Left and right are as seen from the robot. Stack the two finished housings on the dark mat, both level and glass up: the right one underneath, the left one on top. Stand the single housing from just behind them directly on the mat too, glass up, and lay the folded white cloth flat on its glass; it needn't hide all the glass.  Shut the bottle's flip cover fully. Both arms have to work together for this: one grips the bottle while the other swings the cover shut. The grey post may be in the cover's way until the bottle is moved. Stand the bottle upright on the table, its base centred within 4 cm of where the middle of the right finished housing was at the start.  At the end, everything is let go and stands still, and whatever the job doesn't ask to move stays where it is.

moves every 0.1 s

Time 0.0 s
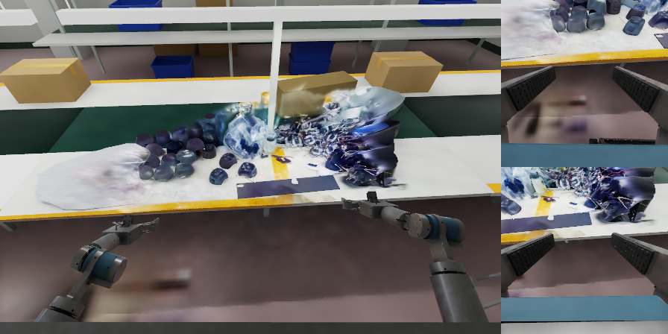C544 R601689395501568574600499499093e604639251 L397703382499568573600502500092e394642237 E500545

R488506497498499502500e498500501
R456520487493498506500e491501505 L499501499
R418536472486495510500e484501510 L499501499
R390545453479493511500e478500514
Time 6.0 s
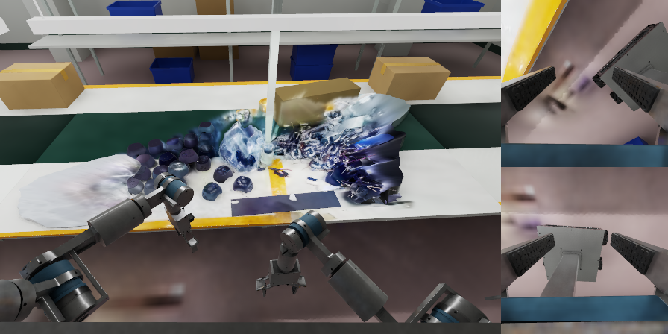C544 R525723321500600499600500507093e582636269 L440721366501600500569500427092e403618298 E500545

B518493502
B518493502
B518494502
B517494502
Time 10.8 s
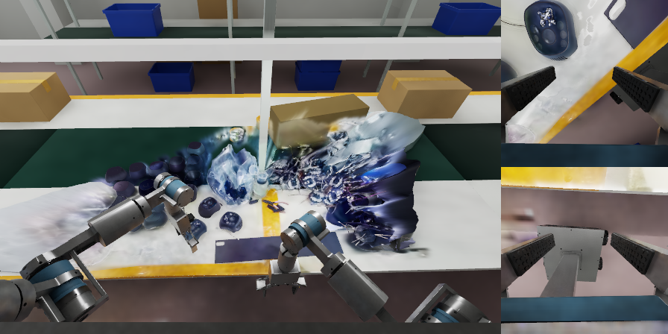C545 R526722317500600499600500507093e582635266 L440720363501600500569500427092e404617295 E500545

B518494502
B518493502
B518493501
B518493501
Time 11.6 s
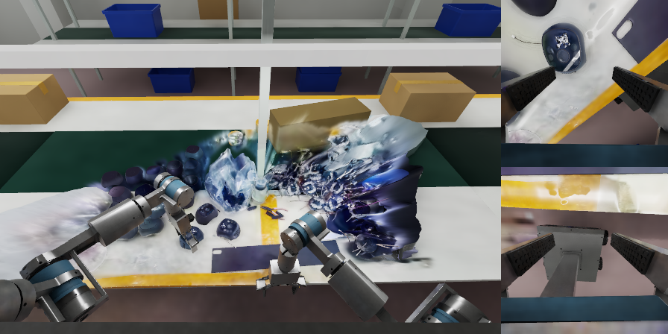C545 R525725320500600499600500507093e582638268 L440722365501600500569500427092e403620297 E500545

B517494501
B518493501
B518493501
B518493502
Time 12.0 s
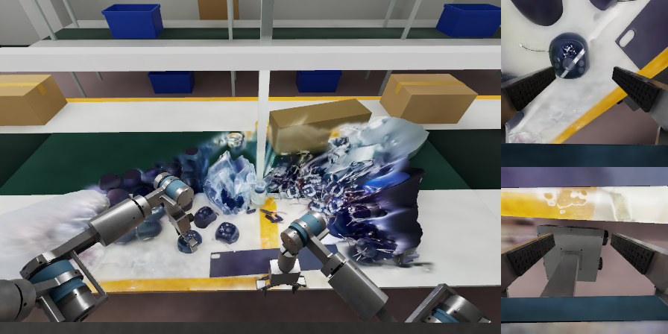C545 R524723317500600499600500507093e581636266 L439721363501600500569500427092e402618295 E500545

B518493502
B518493501
B518494501
B518494502
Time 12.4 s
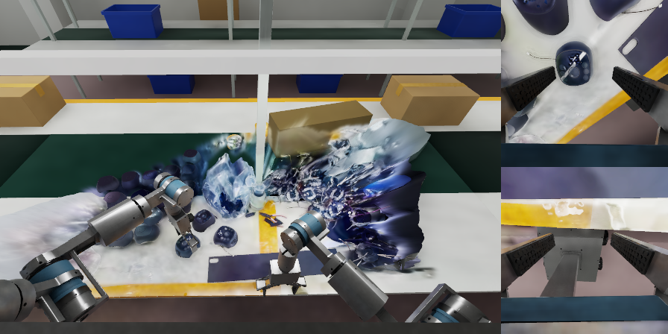C546 R527726316500600499600500507093e584639265 L441724361501600500569500428092e405621293 E500545

B518494502
B517493502
B517493501
B517493501
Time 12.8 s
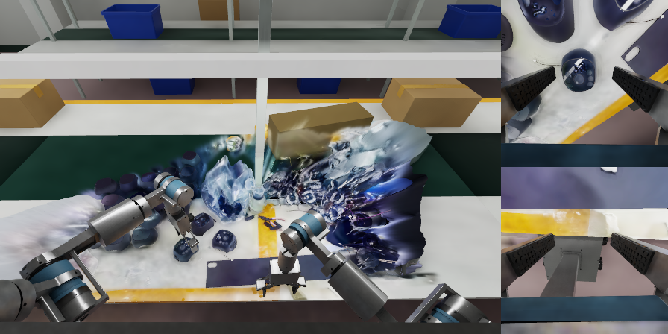C545 R527723319500600499600500508093e584636268 L441721363501600500570500428092e405618295 E500545

B518493501
B518494502
B518494502
B518494502
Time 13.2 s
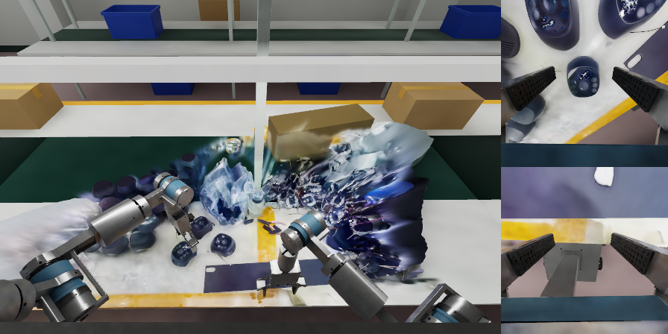C545 R530722320500600499600500507093e587635268 L445720365501600500569500427092e408617297 E500545

B518493502
B518493501
B518493501
B518493501
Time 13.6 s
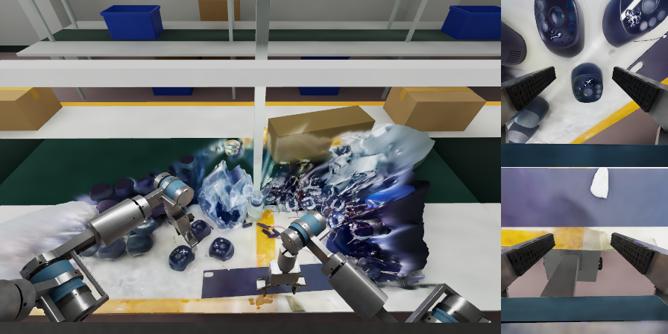C546 R522726316500600499600500508093e580639265 L437724360501600500569500428092e401621292 E500545

B518493502
B518493502
B518494501
B517494501
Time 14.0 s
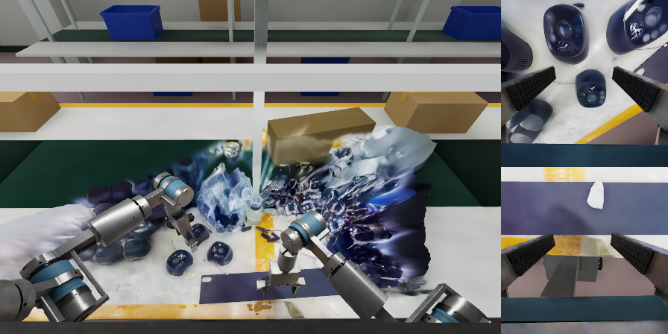C545 R525724320500600499600500508093e582637269 L439722364501600500569500428092e403619296 E500545

B517494502
B517493502
B518493502
B518493501
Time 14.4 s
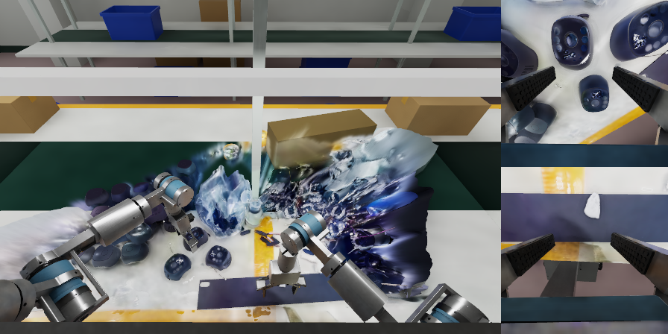C545 R525725318500600499600500508093e582638268 L439723363501600500570500428092e403620294 E500545

B518493501
B518494501
B518494502
B518494502
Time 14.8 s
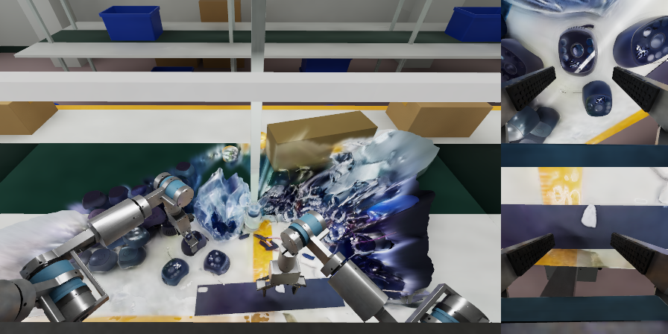C545 R526723319500600499600500508093e583636268 L440721363501600500569500428092e404618295 E500545

B513495501
B508496501
hold
hold
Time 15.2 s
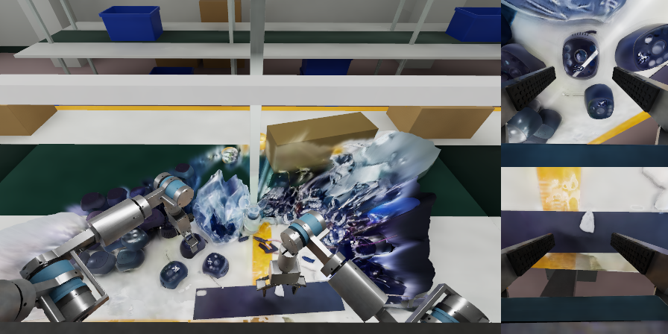C544 R526721320500600499600500508093e583634269 L440719365501600500569500428092e404616297 E500545

hold
hold
R502504503500499500460 L501505504
R503508506500499499460 L503510507500499501500
R503509506500499499472 L504511507
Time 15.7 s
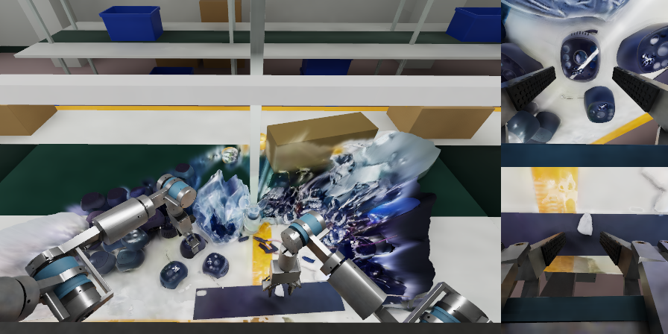C544 R527723322501600499600499508056e583633270 L441722366500600499570499428092e407614298 E500545

R502509506501498500491 L505510508501499500500
R502509505 L503511505
R502510504 L502512502
R501510503 L501513502
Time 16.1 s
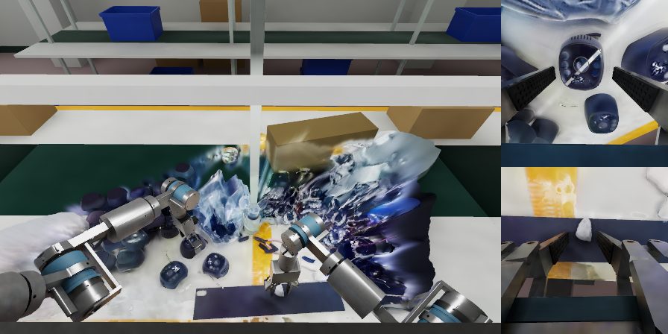C544 R528727324501600500600499510050e583633270 L442727367500600500571500429092e411612300 E500545

R501510503500499500500 L501513502
R501508502 L501509501
R500506501 L501506501
R500503500500500500465 L501503501500499500476
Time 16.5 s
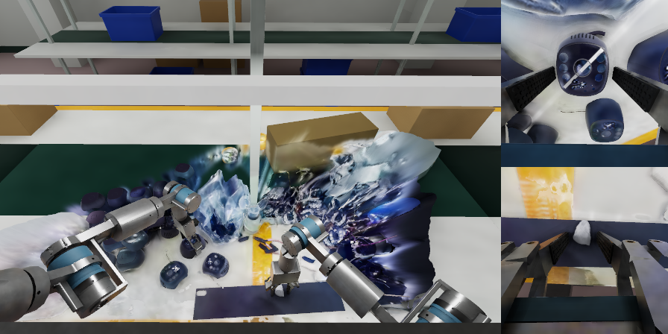C544 R528730325501600500599499510050e583633271 L442731368500600500570500429092e414610302 E500545

R500500500500500500465 L501500500500499500476
R500500500500500500478 L500500500500500500484
R500500500500500500487 L500500500500500500486e497497503
R500500500500500500487 L500500501500500500486
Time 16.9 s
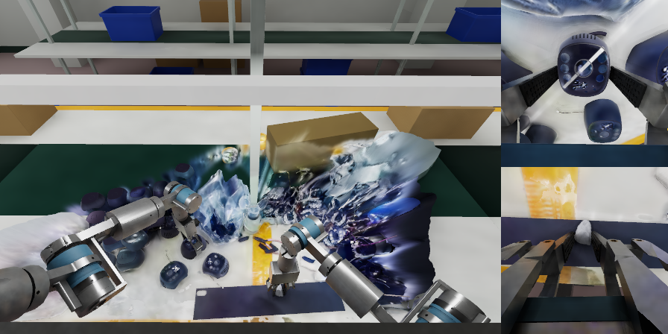C544 R527730324500600500599500511030e582633271 L442731368500600500571500430083e414610302 E500545

R500500500500500500487 L500500500500500500486
R503496499500497500490 L500494500500502500490
R506493497500494500490 L500489500500504500490
R507492497500494500490 L499488500500505500490
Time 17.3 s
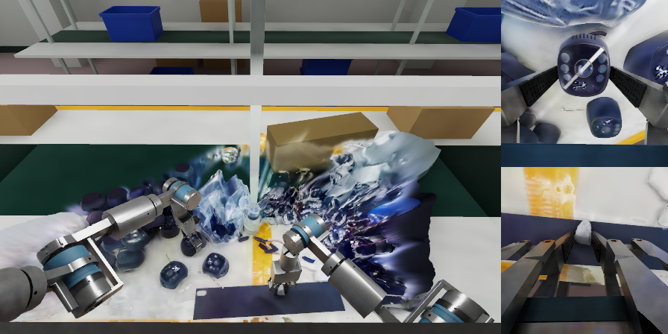C544 R529728324500600501599500516030e584633271 L442727369500600501568501427083e411610302 E500545

R507491497500494500490 L500488499500505500490
R507491497500494500490 L500488499500505500490
R507492497500494500490 L500488499500505500490
R507492497500494500490 L500489499499505500490
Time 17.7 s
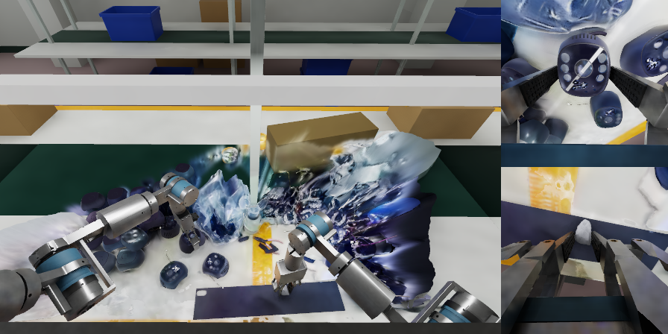C544 R532724323500600501597500526030e588634270 L442722369500600501562500422083e408611301 E500545

R507491496500494500490 L501489498499505500490
R507491496500494500490 L502488498500505500490
R507492497500493500490 L501488498500505500490
R507492497499493500490 L500488498500505500490
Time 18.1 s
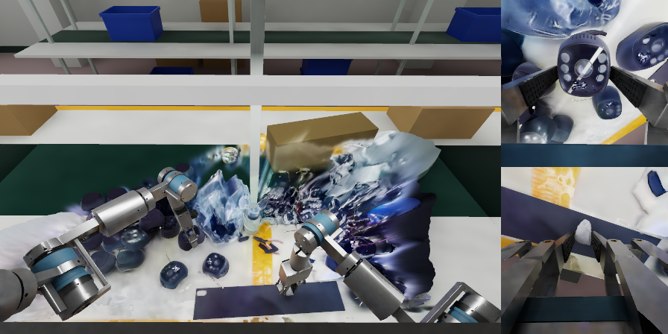C544 R534720321500600500593500536030e592634270 L442716369500600501556501417083e405611301 E500545

R507491497499494500490 L501488499500505500490
R507491497500494500490 L501489498499505500490
R507491497500494500490 L502489498499505500490
R504495499500497500490 L502494498
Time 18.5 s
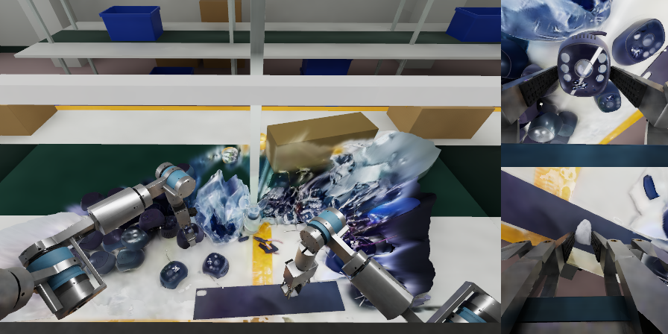C544 R537717320500600500590500544030e596634270 L442712369500600501551500414083e403611301 E500545

L501499498
L501501498
L502501497
L502501497
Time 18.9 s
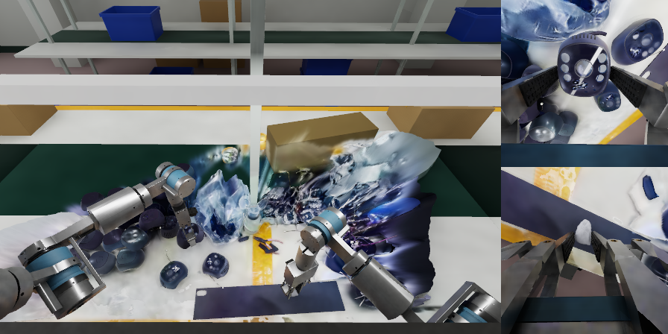C544 R537717320500600500590500544030e596634270 L442711368500600500551500414083e403611302 E500545

hold
hold
hold
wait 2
L513505488499507501490e507506496
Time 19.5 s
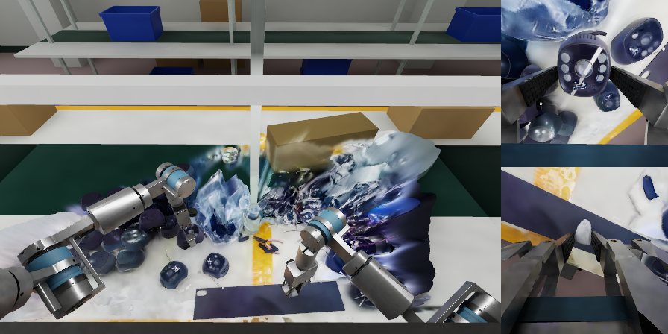C544 R537717320500600500590500544030e596634270 L442712368500600500550500414083e403610302 E500545

L546517456497524503490e526520483
L585522421496542503490e547532467
L609512402497551500490e559535454
L613494403499549497490e562528448
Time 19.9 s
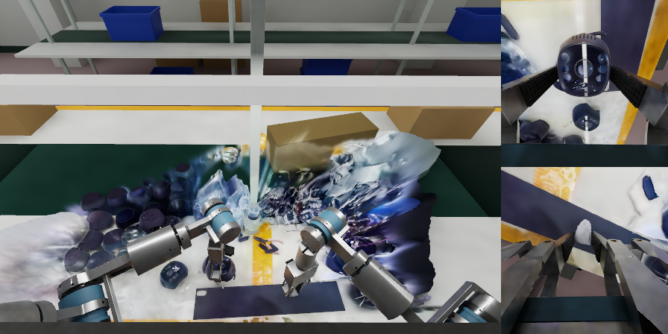C544 R537717320500600500590500544030e596634270 L480717334497600498486498401083e423622288 E500545

L596480421501538495490e554517453
L561481452501522496490e534507470
L523492482500508499490e513502489
L503499497
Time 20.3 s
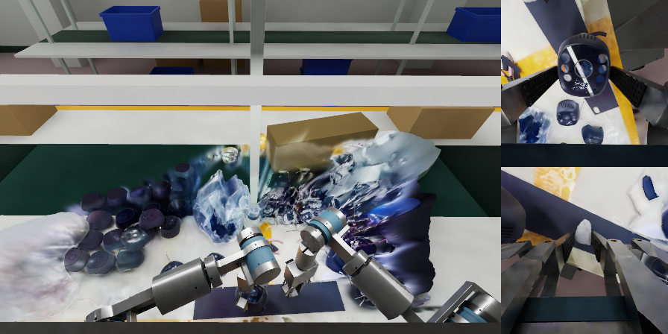C544 R537717320500600500590500544030e596634270 L502711317501600499458500409083e436626276 E500545

hold
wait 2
L500506501
L500512500
L500513500
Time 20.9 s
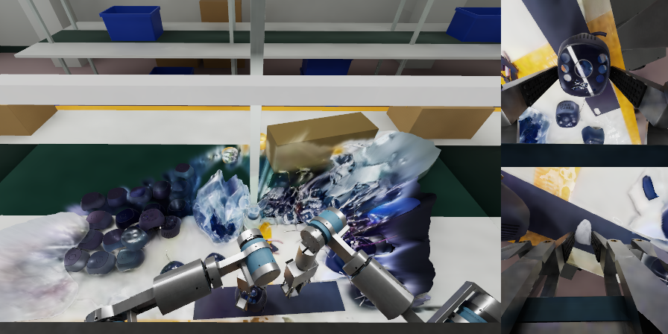C544 R537717320500600500590500544030e596634270 L502714317500600499458500409083e436626276 E500545

L501513500
L500514500
L500513500
L500513500
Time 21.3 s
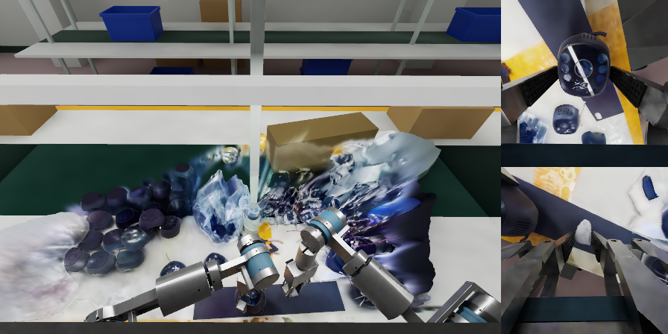C544 R537717320500600500590500544030e596634270 L501720318500600500458500409083e436626276 E500545

L500514500
L500513500
L500513500
L500513499
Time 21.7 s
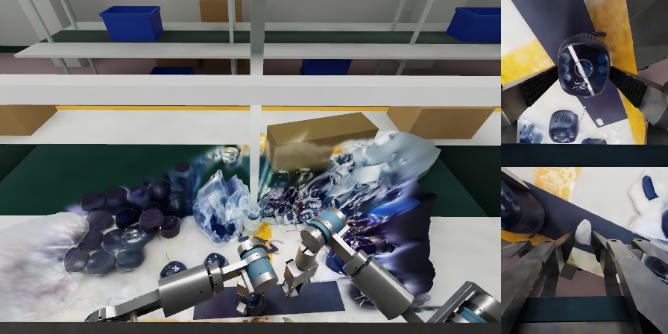C544 R537717320500600500590500544030e596634270 L501726318500600500458500409083e437626276 E500545

L501512500
L501508500
L500504500e501502495
L500505500e501502494
